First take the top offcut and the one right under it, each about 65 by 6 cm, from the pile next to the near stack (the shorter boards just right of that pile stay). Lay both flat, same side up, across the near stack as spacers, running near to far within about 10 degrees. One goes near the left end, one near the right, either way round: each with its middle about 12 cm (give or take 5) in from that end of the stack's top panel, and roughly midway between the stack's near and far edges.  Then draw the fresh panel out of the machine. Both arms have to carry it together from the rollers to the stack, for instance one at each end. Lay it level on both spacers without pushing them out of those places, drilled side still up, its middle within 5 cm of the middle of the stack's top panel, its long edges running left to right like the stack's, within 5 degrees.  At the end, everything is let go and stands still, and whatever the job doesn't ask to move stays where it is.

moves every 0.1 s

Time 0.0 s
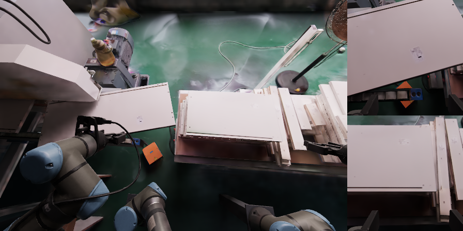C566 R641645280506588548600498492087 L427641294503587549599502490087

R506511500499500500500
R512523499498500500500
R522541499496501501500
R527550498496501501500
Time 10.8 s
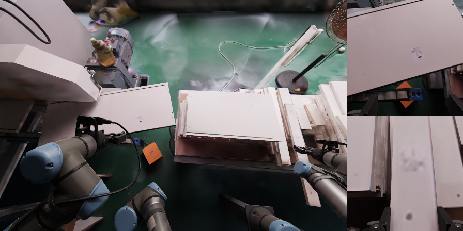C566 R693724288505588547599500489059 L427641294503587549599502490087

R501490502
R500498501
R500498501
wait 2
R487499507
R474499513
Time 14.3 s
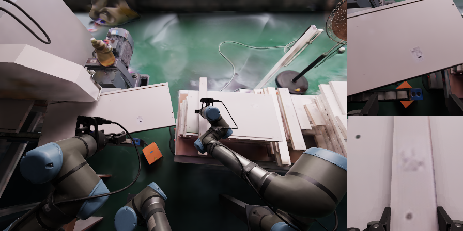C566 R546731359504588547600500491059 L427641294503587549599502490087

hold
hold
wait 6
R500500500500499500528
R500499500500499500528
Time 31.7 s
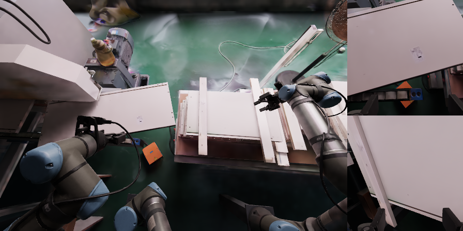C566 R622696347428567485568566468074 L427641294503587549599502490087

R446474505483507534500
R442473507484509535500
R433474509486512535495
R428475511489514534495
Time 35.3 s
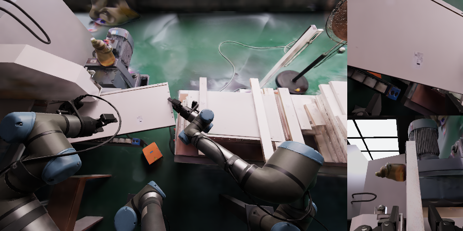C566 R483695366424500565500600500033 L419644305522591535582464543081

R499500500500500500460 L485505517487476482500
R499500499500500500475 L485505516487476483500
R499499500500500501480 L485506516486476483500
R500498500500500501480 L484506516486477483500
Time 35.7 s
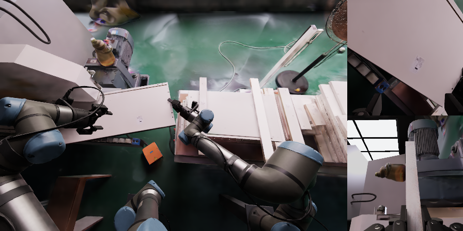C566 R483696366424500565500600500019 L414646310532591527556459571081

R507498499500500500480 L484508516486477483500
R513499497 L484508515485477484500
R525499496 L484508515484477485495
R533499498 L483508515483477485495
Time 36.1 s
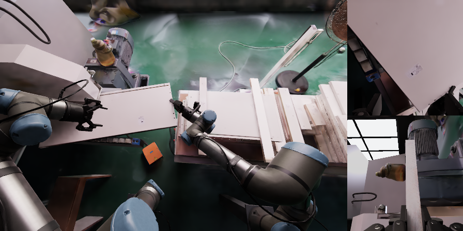C566 R488696364424500565500600500019 L408649316543588521525466591078

R542500497500502500490 L483509515483477485493
R546501496 L483510515483477485500
R550501494500503500490 L483510515483478486500
R550501495500503500490 L483510514482479487500
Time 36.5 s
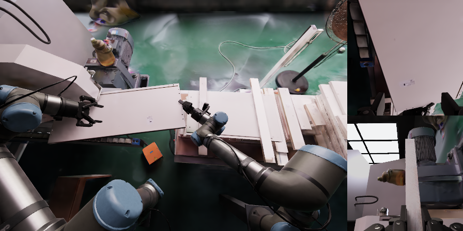C566 R503696362425500567500600500019 L402652321553583516493485599074

R550500493500504500490 L482511514481479487500
R550501493500504500490 L482511514481479486500
R551500490500505500490 L482512514480479486500
R550499490500505500490 L482512513480479486500
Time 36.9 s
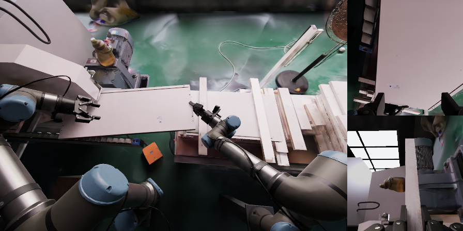C566 R521697359429500570500600500019 L396656326564576511468513594074

R549499487500505500490 L482514513479480487495
R549498487500505500490 L481514513479480487495
R548498484500505500490 L481515513478481487494
R548498484500505500490 L481514512478481487500
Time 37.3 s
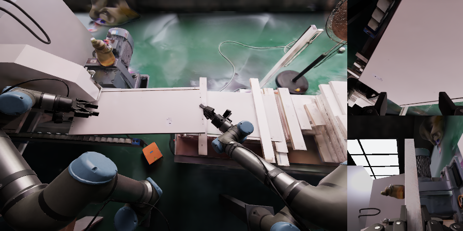C566 R537697353433501574500600499019 L390661331573568509451543576068

R547498483501504500490 L481516512477482487500
R547497482501504500490 L481516512477482488500
R546497481501504500490 L481517512476482488500
R546496481500504501490 L481517511476483488500
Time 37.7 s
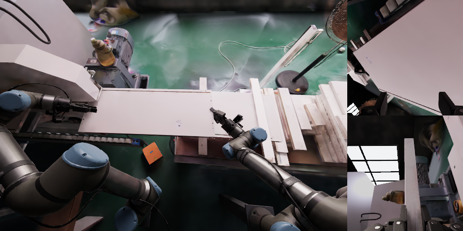C566 R554697346436501577501600500019 L383667335581559507445569547068

R547497482500504501490 L481518511476483487495
R547496482501504501490 L481518511476484487495
R545497482501504500490 L482517510477485488494
R544496482501503500490 L483517509478487489500
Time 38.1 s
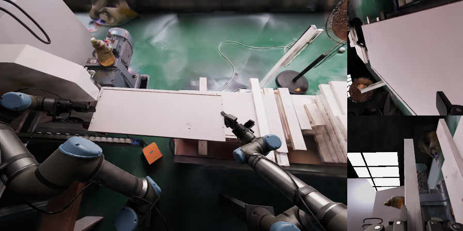C566 R570697339440501580500600499019 L377673339587548508451586514063

R540496484 L487514507482490491500
R537496486501502500490 L489511505486492493500
R528496489 L494506503493496496500
R523497491501502500490 L497503501497498498500
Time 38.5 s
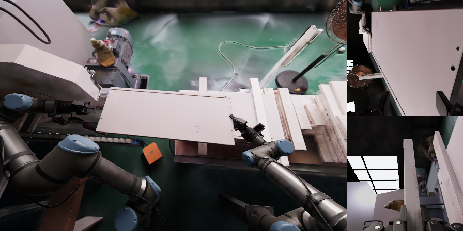C566 R582697334441501581501600499019 L374677340590542509458591496062

R512497496
R506497499
R501496501
R501496501
R501496501
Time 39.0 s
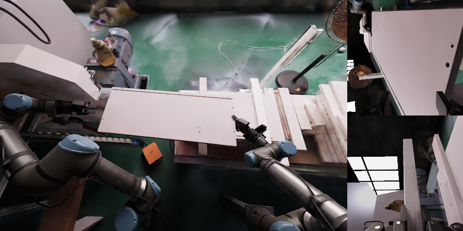C566 R584697333442501581501600499019 L374677341590542509458591496062

R500497501
R500497501
hold
hold
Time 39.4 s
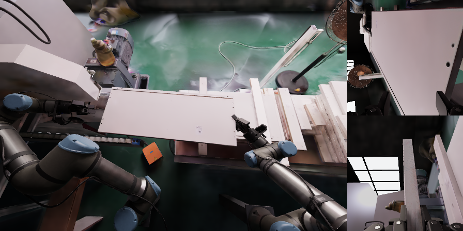C566 R584696333442500581500600500019 L373677341590542509458591496062

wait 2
L499506500500500496500
L498512500501500492500
L497521501502500486500
L496525501502500484500
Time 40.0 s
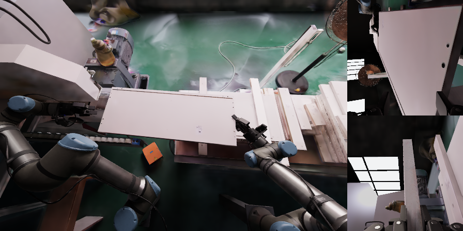C566 R584696333442500581500600500019 L373681341595531509469595497062

L496529501502500481500
L496530500502500481500
L499527501502500482500
L502524501502500484500
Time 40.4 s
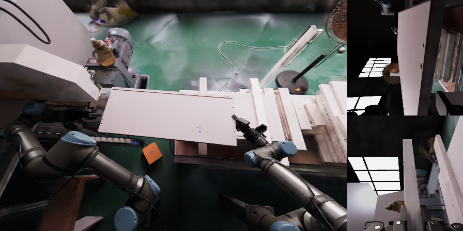C566 R584696333442500581500600500019 L372691341599509509492600499062

L510516502501500489500
L518511502501500493500
L525505503
L526502503
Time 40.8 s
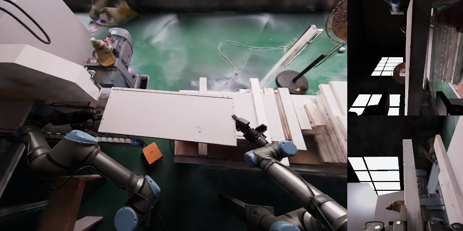C566 R584696333442500581500600500019 L378696342600500510500600500062

L523500502
L519499502
L511499501
L505499501
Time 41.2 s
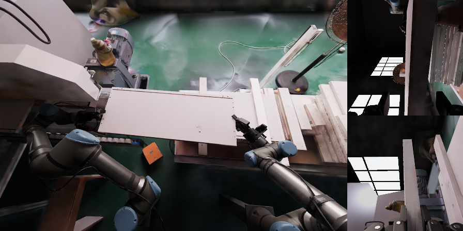C566 R584696333442500581500600500019 L384696342600500510500600500062

hold
hold
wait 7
L500499500500500500460
L500499500500500500460
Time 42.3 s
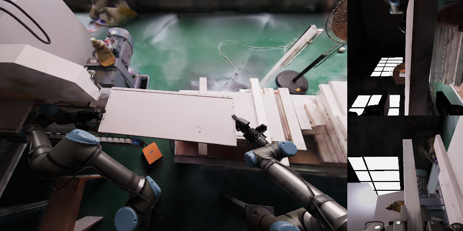C566 R584696333442500581500600500019 L384696342600500510500600500055

L500499500500500500460
L500499500500500500460
L500499500500500500468
L500498500500500500478
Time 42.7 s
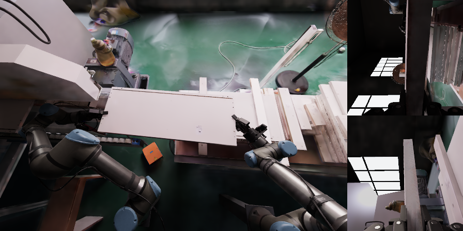C566 R584696333442500581500600500019 L384696342600500510500600500019

R502499500 L502496499500500500481
R504497499 L504495499500500500481
R511495499 L511493499500500500481
R517494499 L517494499
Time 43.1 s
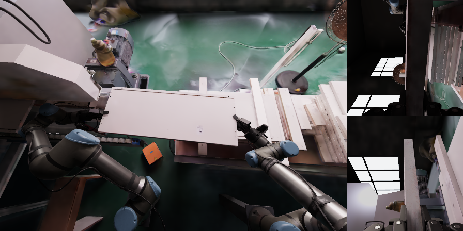C566 R586695333442500581500600500019 L386694342600500510500600500019

R520495499 L520494499
R518497499 L518496499
R511499499 L511497500
R505500500 L505499500
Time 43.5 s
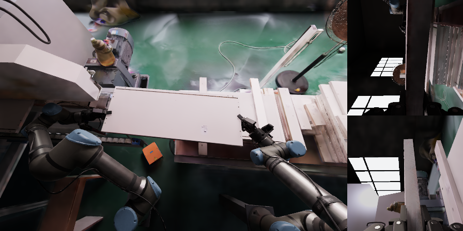C566 R591694333442500581501600500019 L391693342600500510500600500019

hold
hold
R513500500 L513499499
R525500499500501500490 L525499498
R545500499500502500490 L545499496
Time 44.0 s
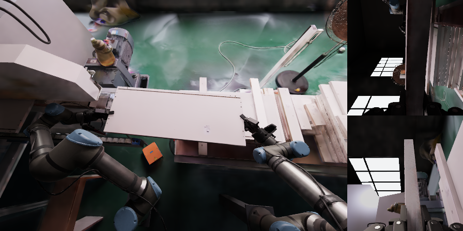C566 R597693332442500582500600500019 L397693341600500510500600500019

R554501498499503500490 L554500496
R566501498499503500490 L566500495
R569501497499503501490 L569499495500499501490
R573501497 L573499494
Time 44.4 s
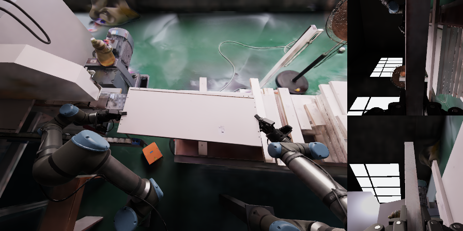C566 R620693331445500584500600500019 L420693339599501510499600500019

R573501497500502501490 L573499494
R573500498500502500490 L573500494
R573501497500503500490 L573500494500499501490
R572502498499503500490 L572501494
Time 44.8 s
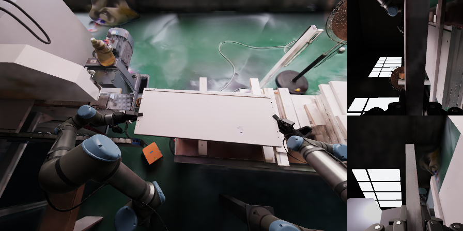C566 R647693331448499585500600501019 L446693337599502511498600500019

R571504498499503500490 L572502495
R569506500499503500490 L569505497499500501490
R568509501500504500490 L568507499
R564512504499504501490 L565510501499499501490
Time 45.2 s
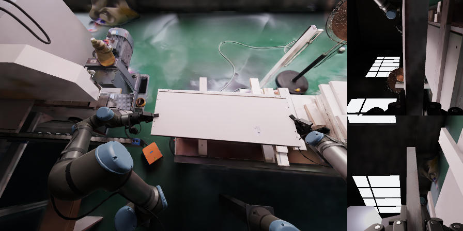C566 R672694331452500587500600500019 L471695336599503512497600499019

R562514506499504501490 L562513503
R556519509499503501490 L556518507500499501490
R552523511 L552522510
R543530516 L543529515
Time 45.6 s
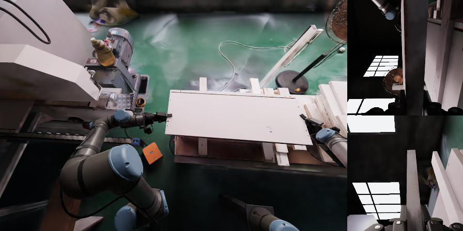C566 R692700334455500589500600500019 L491701338599504513496600499019

R537533520499501500490 L538532518
R526538522 L527536522
R521538524 L522536525
R511537523 L512535525
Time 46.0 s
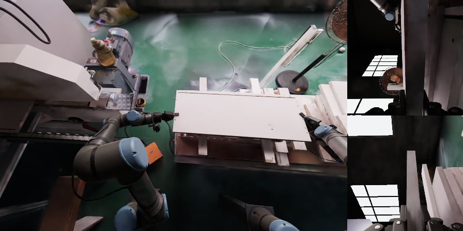C566 R702713342455500589500600500019 L501714346599504513496600499019

R507535523 L507533523
R501529517 L502527518
R501525513 L501523514
R500516507 L500515509
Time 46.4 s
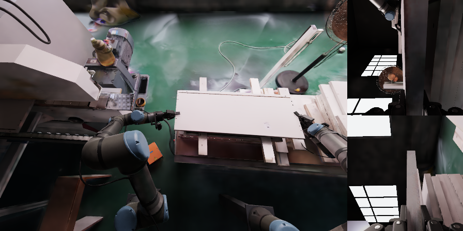C566 R703722348455500589500600499019 L502723352599504513496600499019

R500513505 L500511506
R500507502 L500505503
R500504501 L500503502
hold
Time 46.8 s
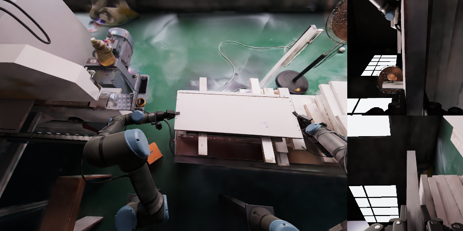C566 R703724349455500589500600499019 L502725353599504513496600499019

hold
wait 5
R500501500500500500526 L500500500500499500527
R500502500500500500526 L500501500500499500527
R500502500500500500526 L500501500500499500527
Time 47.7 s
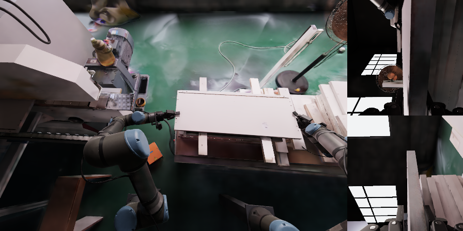C566 R703724349455500589500600499033 L502725353599504514496600499033

R500502500501500500518 L500501500500500500519
R507501497500502500506 L494501498500500501507
R514501494500504501500 L487500497
R523499489499507501500 L478497494500498500500
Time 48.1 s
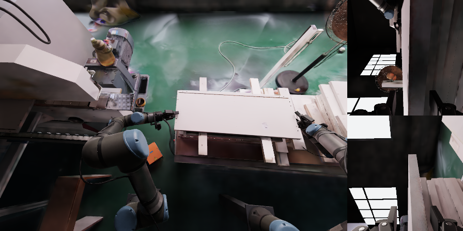C566 R705725348458500591500600500045 L499725352599504513496600499046

R528494487500508501500 L474493494
R524482485500507500500 L478483491
R517473484500505500500 L484475489
R508463484 L491467486
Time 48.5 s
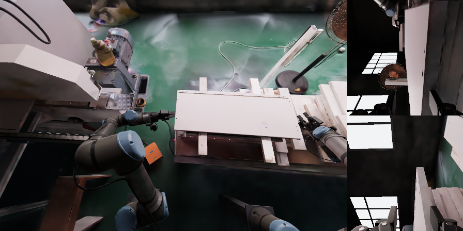C566 R713718344465500594500600500045 L492719349599504515496600499046

R505461484 L494465485
R503466487 L496469487
R502473489 L497475490
R502486493 L498487494
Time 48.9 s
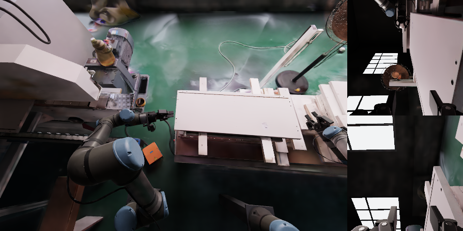C566 R714706340465500594500600500045 L491708345599504515496600499046

R501493496 L499495497
R501501498
hold
hold
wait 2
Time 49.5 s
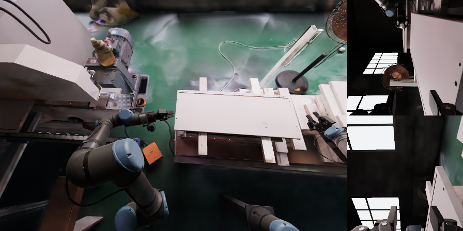C566 R714705339465500594500600500045 L491707345599504515496600499046

hold
hold
hold
hold
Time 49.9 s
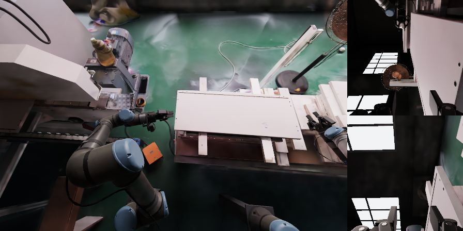C566 R714705339465500594499600500045 L491707345599504515496600499046

hold
hold
hold
hold
